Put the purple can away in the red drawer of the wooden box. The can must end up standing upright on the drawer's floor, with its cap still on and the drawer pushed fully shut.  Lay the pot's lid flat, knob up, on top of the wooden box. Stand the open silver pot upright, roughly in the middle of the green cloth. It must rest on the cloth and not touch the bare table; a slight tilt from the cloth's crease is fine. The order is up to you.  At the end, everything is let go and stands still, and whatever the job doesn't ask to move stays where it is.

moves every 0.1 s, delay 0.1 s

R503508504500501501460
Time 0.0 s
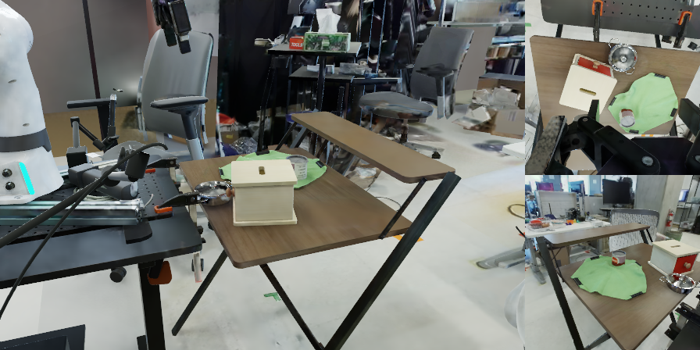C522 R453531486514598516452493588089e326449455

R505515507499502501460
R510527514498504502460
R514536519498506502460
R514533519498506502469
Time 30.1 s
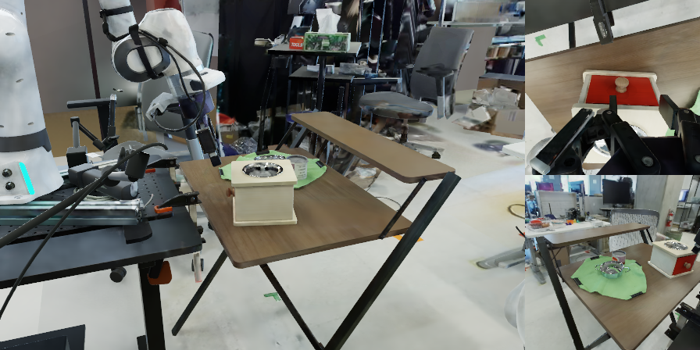C522 R470594485529596502487502599053e390444477

R512535497502504495500
R514533501502503495500
R516533501501503496500
R518530500501503497500
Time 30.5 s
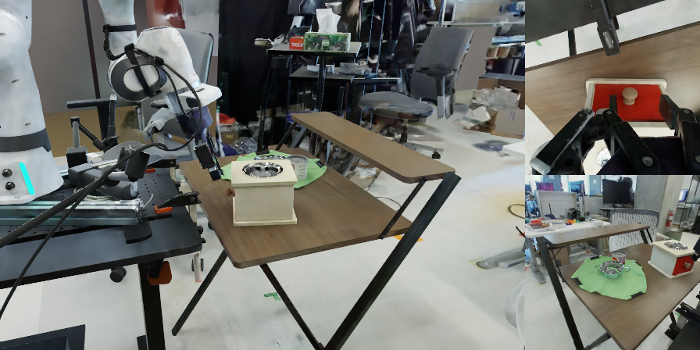C522 R470602484532595503490501599053e400448480

R519526499501502497500
R518522499501502497500
R516518499501502497500
R513513499500502497500
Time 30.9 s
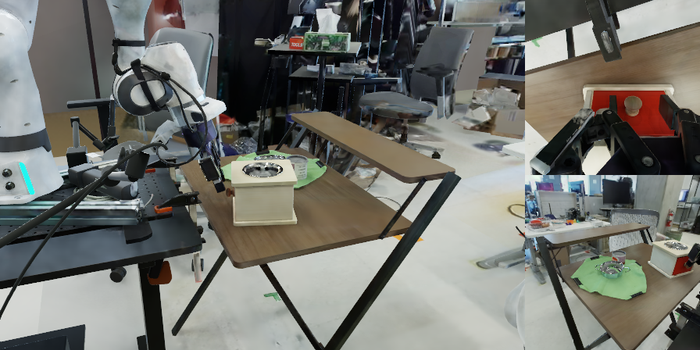C522 R473610484532595502491500600053e409454483

R512510500500501497500
R512509500501501497500
R512509501501501497500
R511510500501501497500
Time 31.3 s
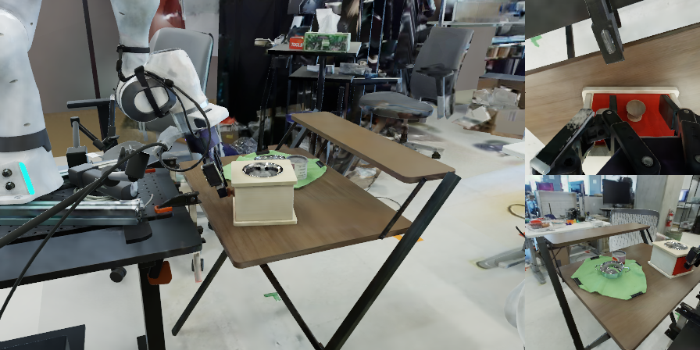C522 R474613484532595502491501600053e413457484

R510509500501501497500
R509507499501502497500
R509504499501502497500
R508502499501502497500
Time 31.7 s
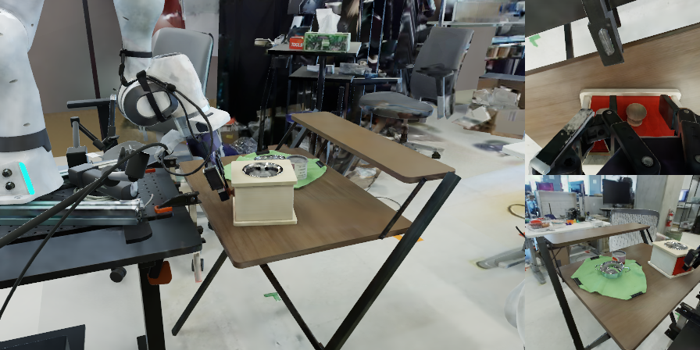C522 R475615484532595502491501600053e415459484

R508500499
R508500499
R506501499
R504501499
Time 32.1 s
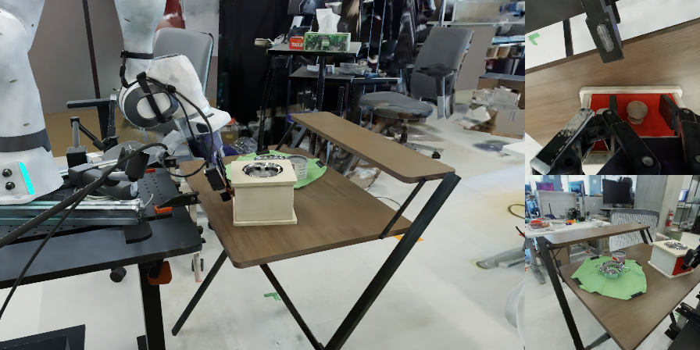C522 R476615484534594503493500600053e416460485

R502501499
hold
hold
hold
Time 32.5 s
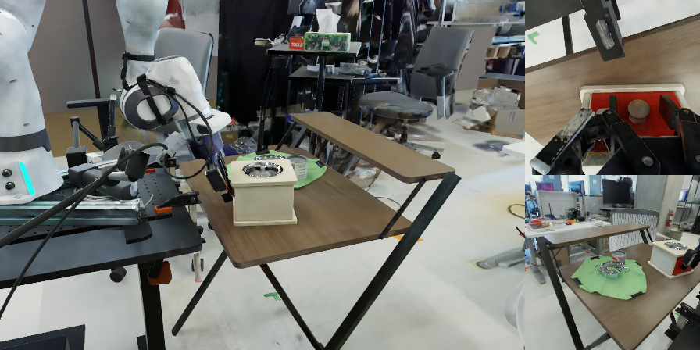C522 R477615484535594503493500600053e417461485

hold
R499497499499499503500
R499496499499498506500
R499496499498498506460
R499494499499498505460
R498493499499498503460
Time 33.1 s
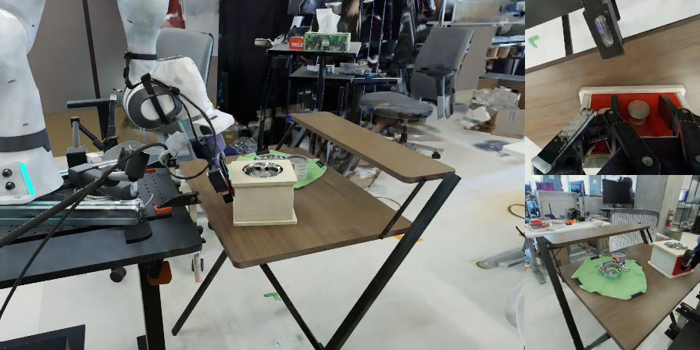C522 R478616484532595502493500600045e417460483

R496494500499498503460
R496495499499498502470
R496495499499498502477
R496495499499499502477
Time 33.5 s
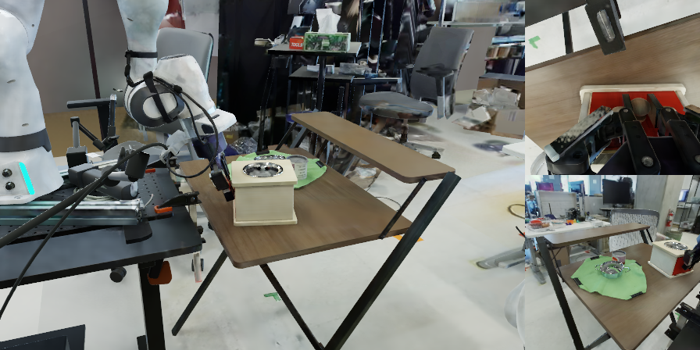C522 R478616484531595502493500600024e416460483

R497495500499499501477
R498496500
R499497501
R499498501
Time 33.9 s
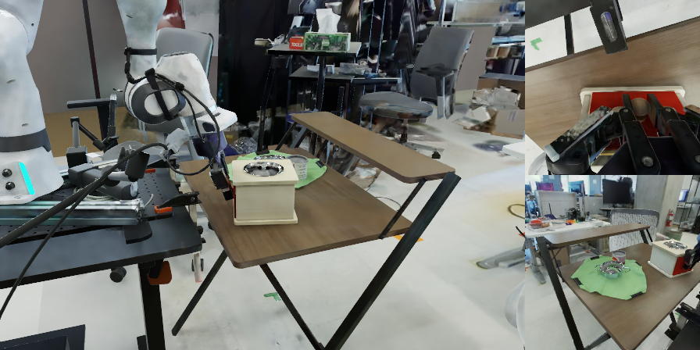C522 R477615484529596502492501600024e415458482

hold
R501499501
R504499501
R508499501
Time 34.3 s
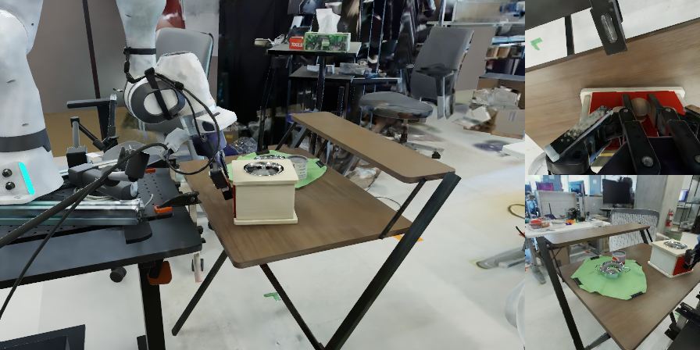C522 R477615484529596502491501600024e415458482

R511499501
R513499502
R515499502
R514500502
R512500502
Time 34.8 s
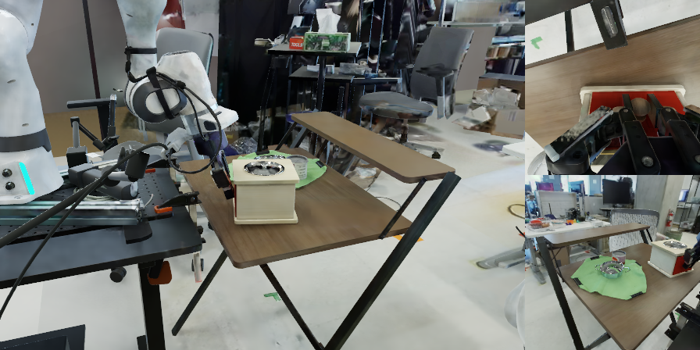C522 R478614484529596501491501600024e415458482

R510501502
R509501501
R503501501
R496502500
R487502499501501501490
R479502498
R478501498
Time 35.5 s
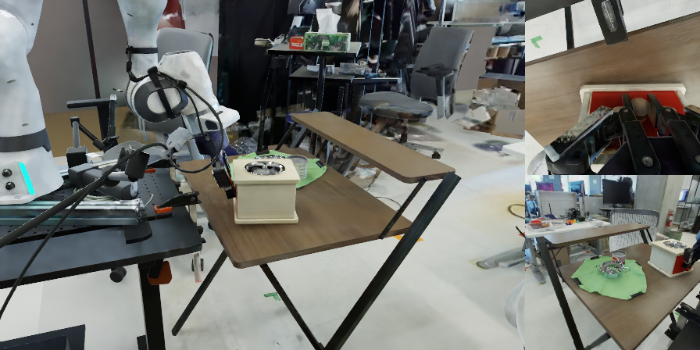C522 R478614484529596501491501600024e414458482

R477501498
R479501498
R481501498
R483501498
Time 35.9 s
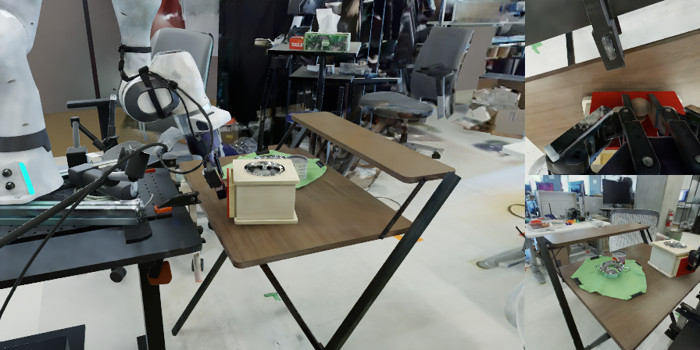C522 R472614483528596502491500600024e413457482

R486501498
R487500498500501500490
R488500498
R488500498
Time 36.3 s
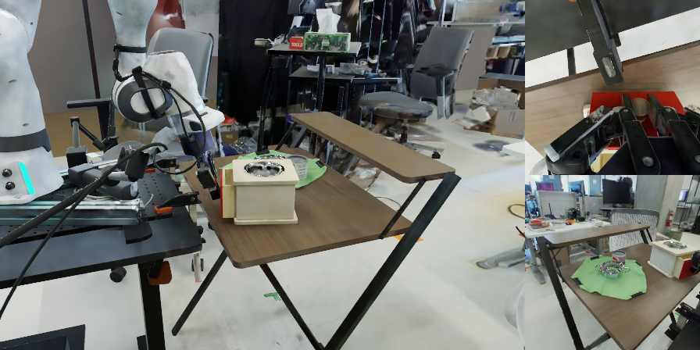C522 R469614483527596502492500600024e412456482

R489500498
R492500499
R494500499
R496500499
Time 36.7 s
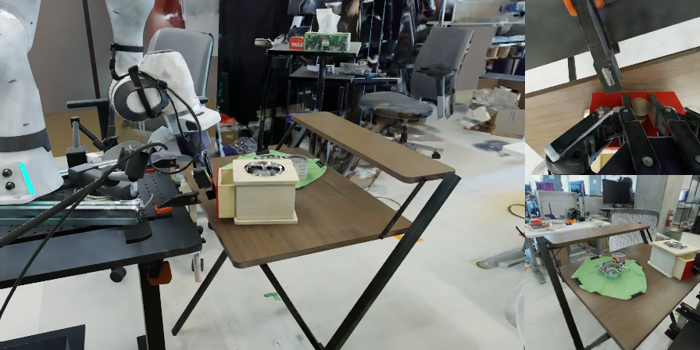C522 R467614483526596502492500600024e412456482

R497501498
R498501498
R498501498
hold
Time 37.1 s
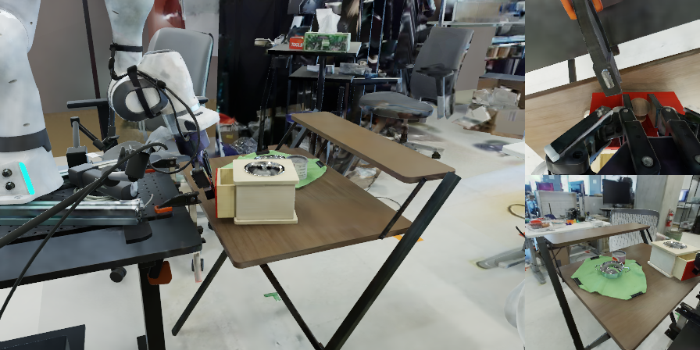C522 R466614483526596502492500600024e411456482

hold
R502501498
R502501498
R502501499
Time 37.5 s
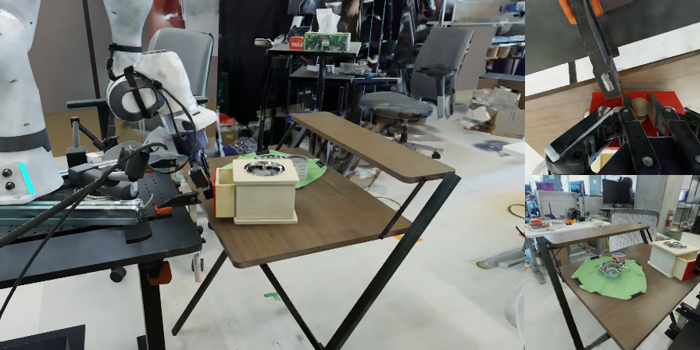C522 R465614483527596502492500600024e411456483

R502502499
R502502499
R502502499
R502501499
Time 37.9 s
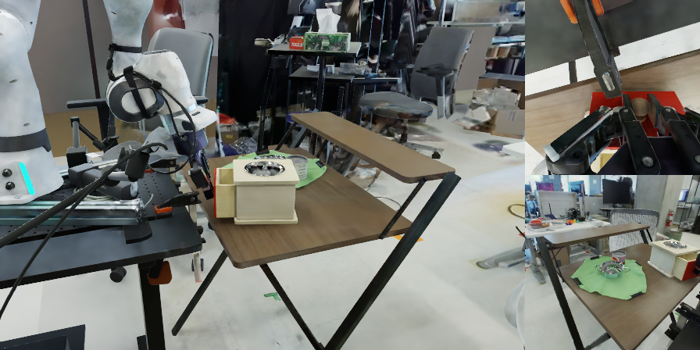C522 R465614483528596502492500600024e412456483

R502501500
R502501500
hold
hold
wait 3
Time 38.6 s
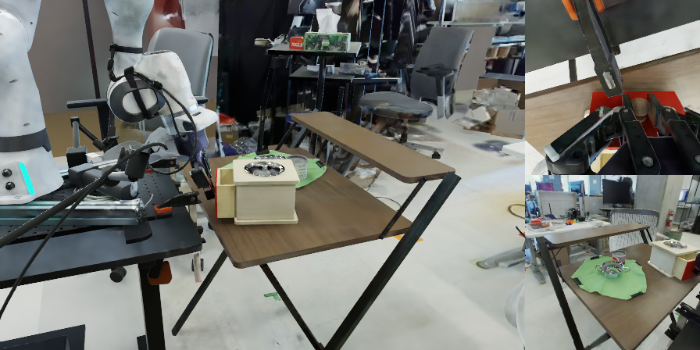C522 R466614483528596502492500600024e412456483

hold
hold
R498501500500500501514
R498501500500500501513
R498501500500500501513
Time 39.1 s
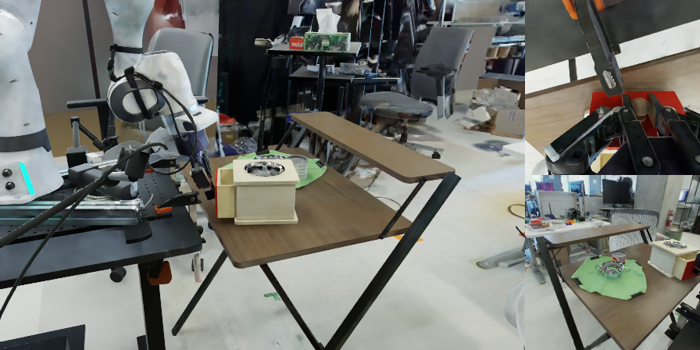C522 R466614483528596502492500600027e412456483

R499500500500500501505
hold
hold
hold
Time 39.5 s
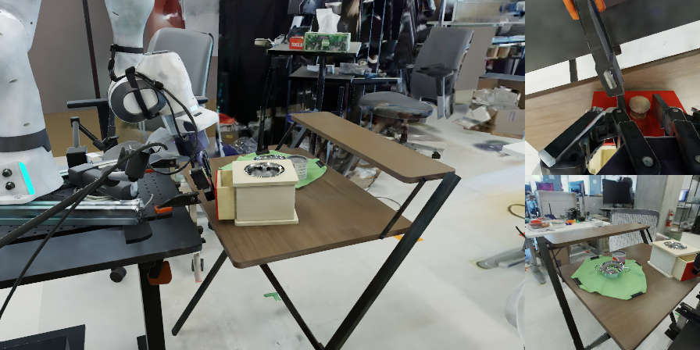C522 R466614483528596502492501600036e412456483

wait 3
R499499502
R495493502
R492486501500500501500
R488476500500500503500
R484467500500499505500
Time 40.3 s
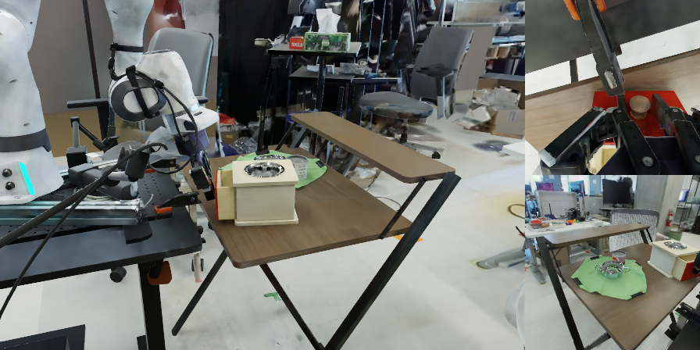C522 R466614483526596501492501600036e410455482

R490459501500499510500
R496454501500500513500
R512464500499500515500e461479472
R524474497498499516500e483491484
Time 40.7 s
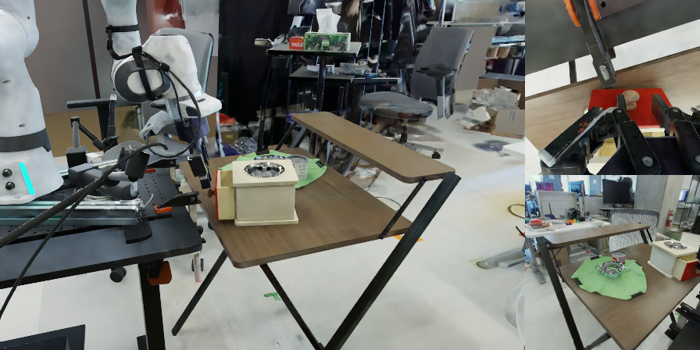C522 R464606484517599501493500600036e400448476

R527485500498499513500
R526498505500498510500
R521508508501498508500
R516512508501498507500
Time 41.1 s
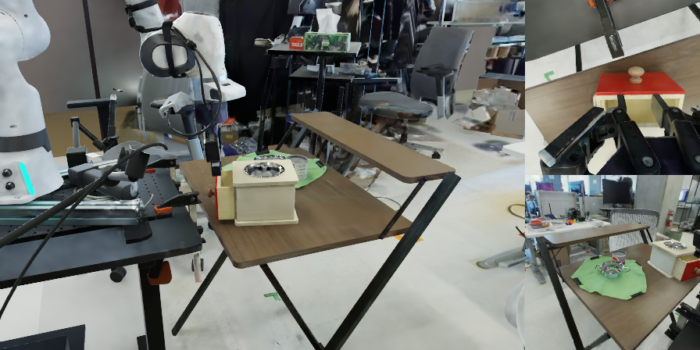C522 R471598482505600498493502600036e395446472

R516513507502499505500
R515512507502499503500
R514510506
R510509506
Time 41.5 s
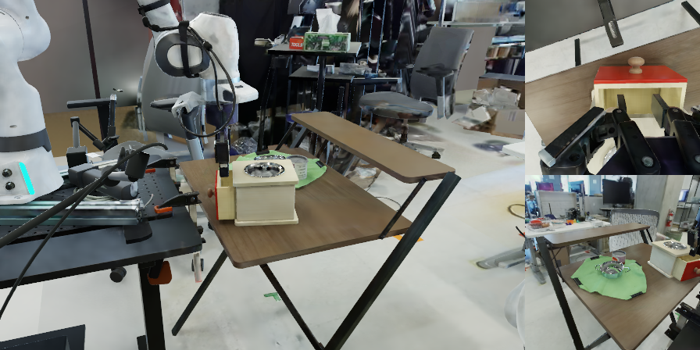C522 R475599483501600498493502600036e399447472

R510509506
R510508506
R511508506
R511508506
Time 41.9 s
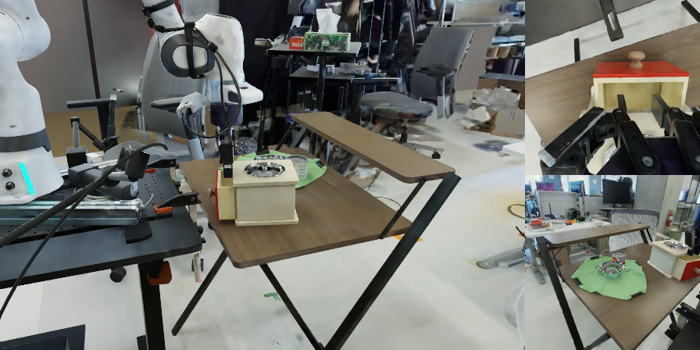C522 R477600483500600498493502600036e401448472

R509507506
R507507506
R505507505
R505507505
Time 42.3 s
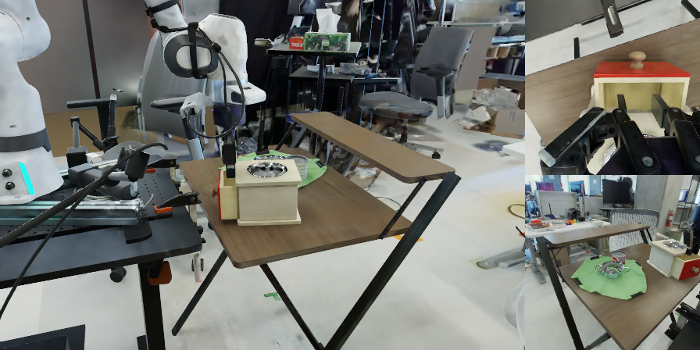C522 R478600483500600498493502600036e402449472

R504507505
R504506505
R503505505
R503503504
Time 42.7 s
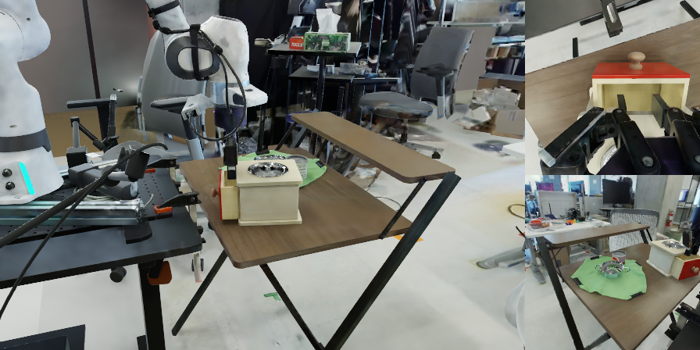C522 R479601483499600499492501600036e403450471

R502501503
R501500502
hold
hold
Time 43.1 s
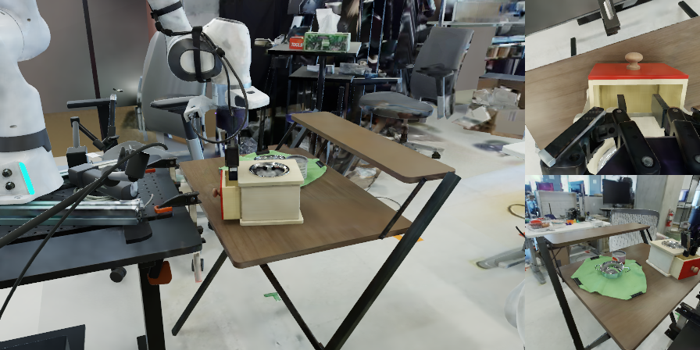C522 R479602484499600500492500600036e404450471

hold
hold
hold
R499499499
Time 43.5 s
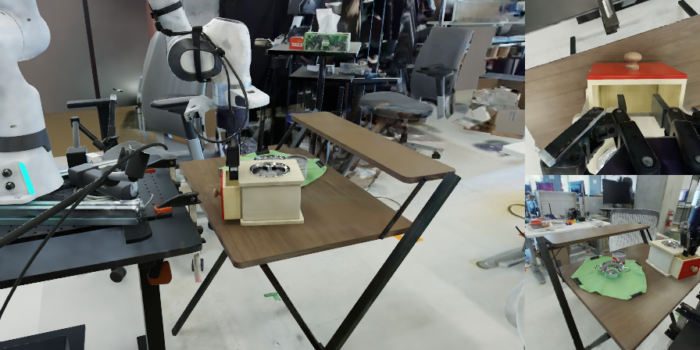C522 R480602484500600500492500600036e404450472

R498499498
R498499498
R498501499
R498503499
R498505499
R498508499
R498510499
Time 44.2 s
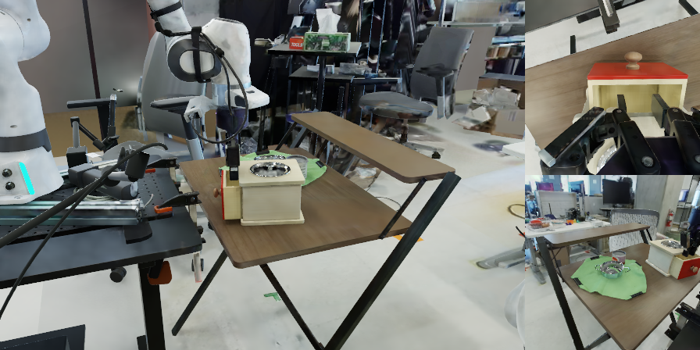C522 R480602484500600500492500600036e405450472

R497512499
R496512499
R495512499
R492509499
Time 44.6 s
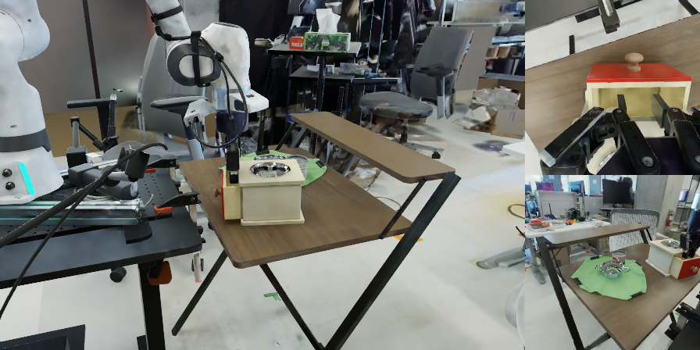C522 R480605484501600501492499600036e406451471

R489507498
R483504497
R478502497
R476500496
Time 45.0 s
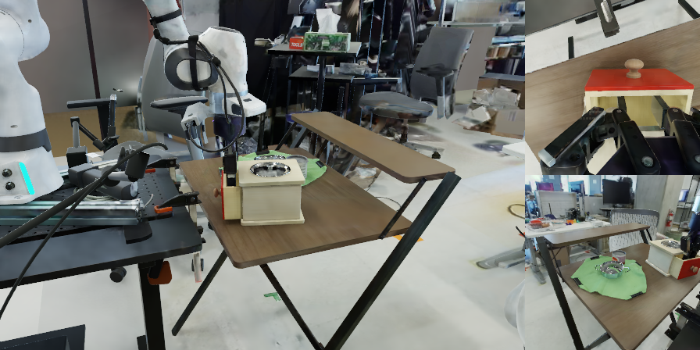C522 R478607484500600501492499600036e407452471

R475497496
R477495495
R479494495
R481494495
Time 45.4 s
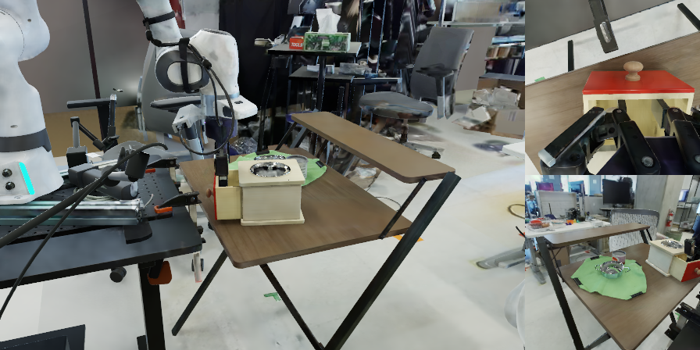C522 R472607484500600501492499600036e405451472

R482495495
R484495496
R485496496
R485496496
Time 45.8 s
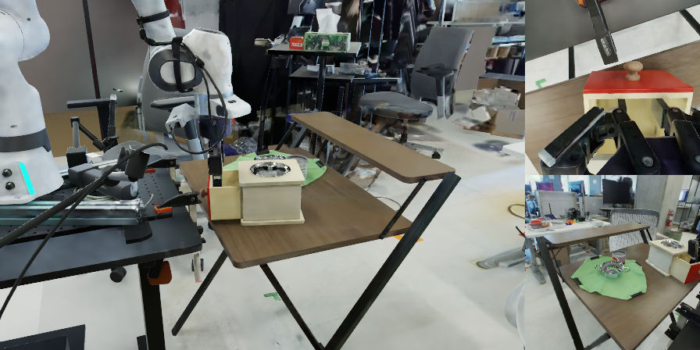C522 R470607484500600501492499600036e403450472

R488496496
R490496496
R492496496
R493497497
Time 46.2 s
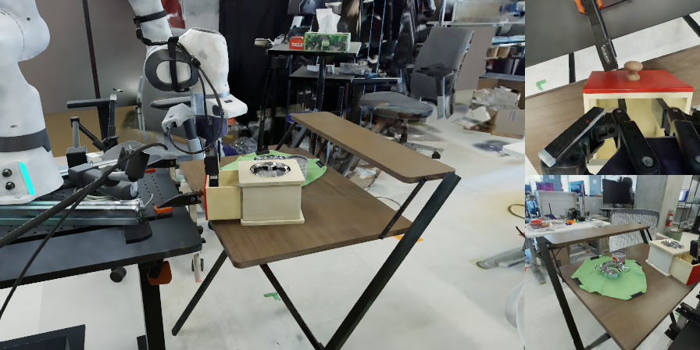C522 R468607484500600501492499600036e402449472

R494497497
R495497497
R496497497
R497498498
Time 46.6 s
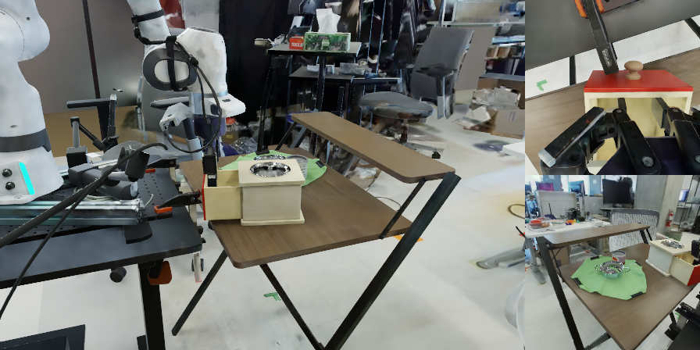C522 R467606484500600500491500600036e401449472

R498499499
R499500500
hold
hold
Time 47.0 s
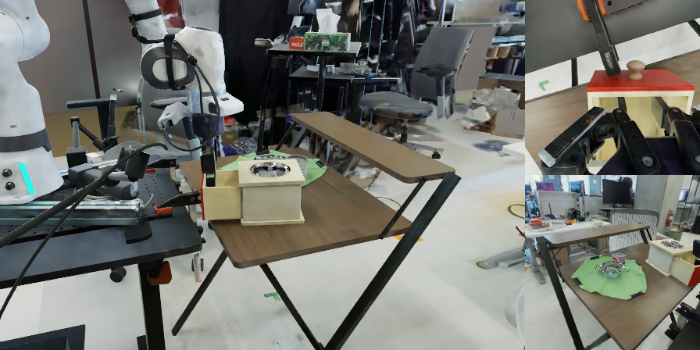C522 R466606483501600500492500600036e400448472

hold
R501491501
R503482501
R512469509500499501500
R520459517500498500500
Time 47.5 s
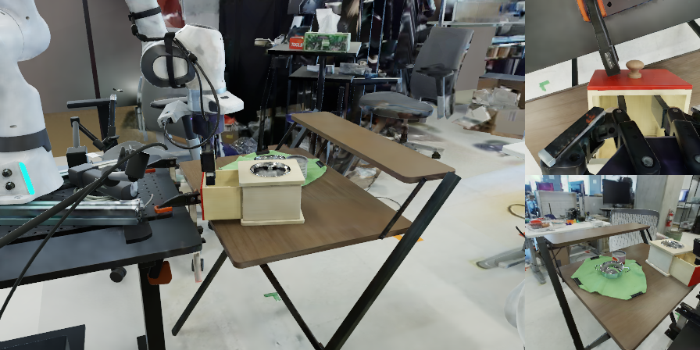C522 R466603483500600499492501600036e398447472

R530466528501497500540
R534478535501496500540
R536492539502497501540
R529501534502498501539
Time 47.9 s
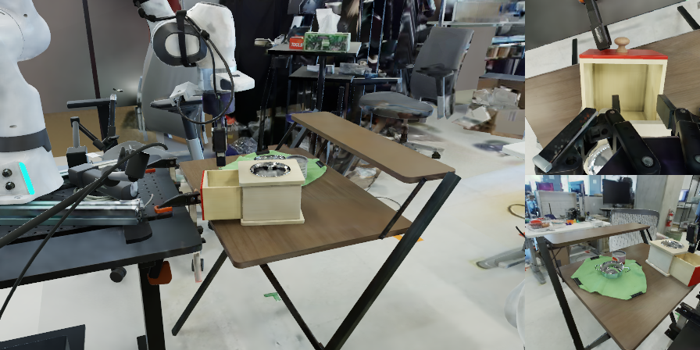C522 R474593490501600498489502599056e394445474

R531507536502498502530
R534510537502498502521
R538511540501498502512
R533511534
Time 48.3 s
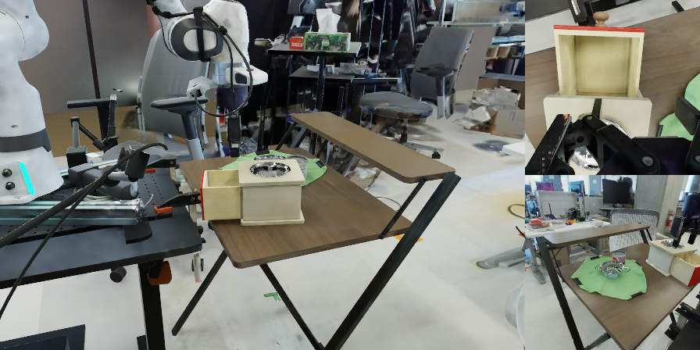C522 R481593498501600499487501599085e398447475

R534511536501498502500
R536511537
R539511540500497502500
R534511534
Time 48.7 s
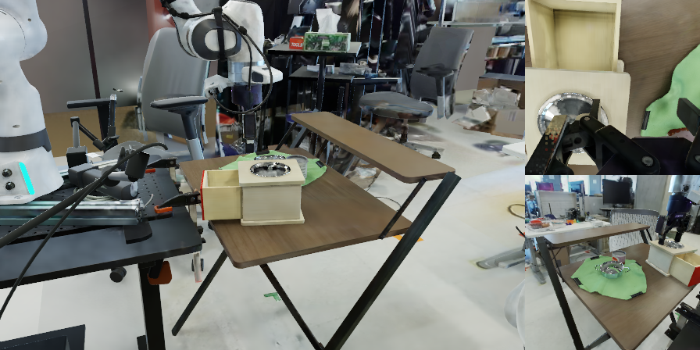C522 R489593506501600499485501599086e405451477

R534512536
R535512537501498501500
R539512540501497501500
R533512534
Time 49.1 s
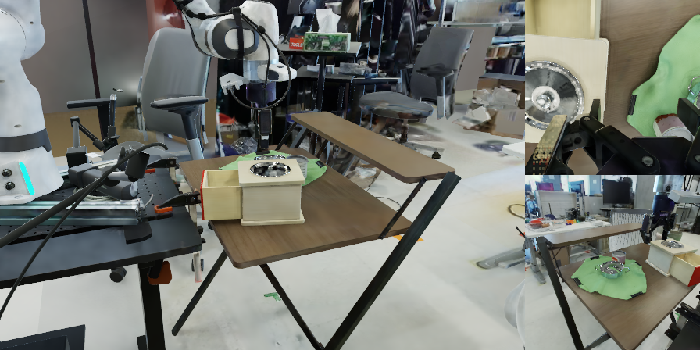C522 R498593515501600499483501599086e411455479

R534513535
R535513537500498502500
R538513541500497502500
R533513536
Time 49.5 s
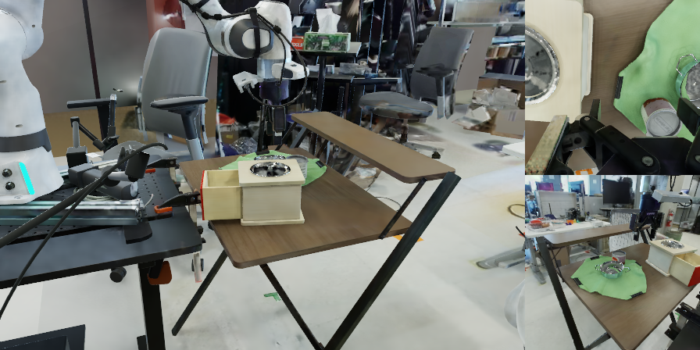C522 R506593523501600500481500598086e417460482

R533518537
R534522537500497501500e529540525
R536525539500497501500
R533536537499497501500
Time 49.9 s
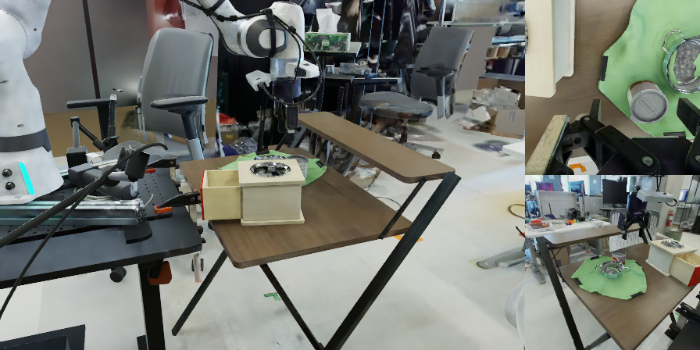C522 R514595532501600500479500598086e423467486

R528543533499497501500
R522543525499497501500
R515543516
R511539510
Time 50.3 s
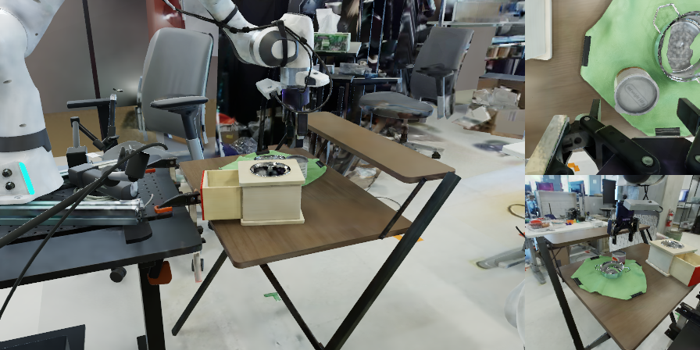C522 R521603540500600500477500597086e430477491

R508534507
R507530507
R506527508
R506522508
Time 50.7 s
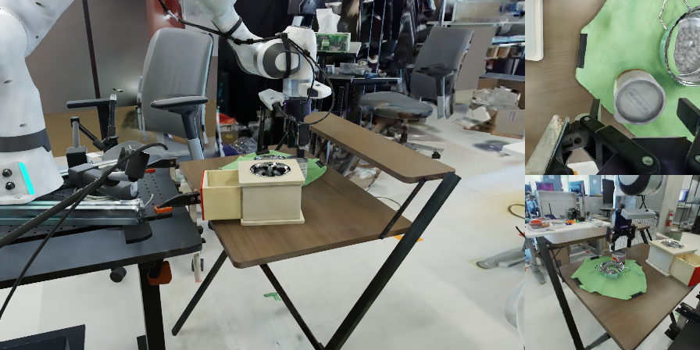C522 R521609540498600500477500597086e432482492

R506521508
R506521507
R506521507
R505523507
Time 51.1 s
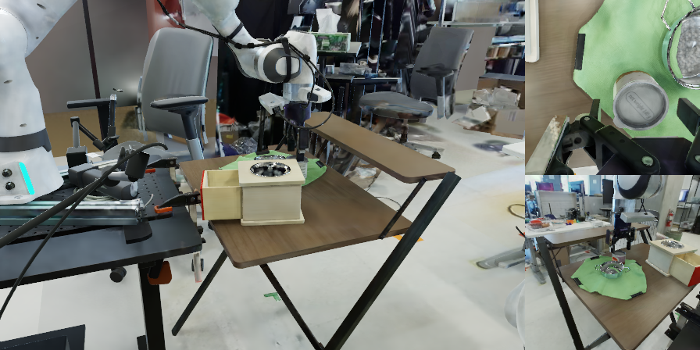C522 R521612540498600500477500597086e433484492

R505521507
R505518507
R506516507
R506514507
